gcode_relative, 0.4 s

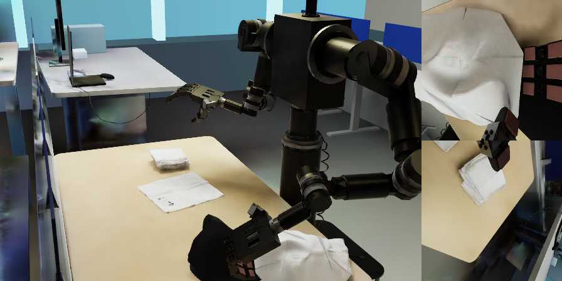R 351 -474 256, 93 2 -37, 1 -100 -1, 117, tips -37 84 167, 68 210 227, 65 238 202, 65 257 170. L 441 471 91, 1 -97 -25, -38 -23 90, 58, tips -22 -98 159, -22 -157 170, -29 -180 146, -28 -198 118. Camera 1034 1673 948, -32 -88 -34, -94 34 0

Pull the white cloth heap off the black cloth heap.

T2 G91 G1 X0.6 Y-0.6 Z3.1 A0.0 B0.6 C-1.0 S57.5
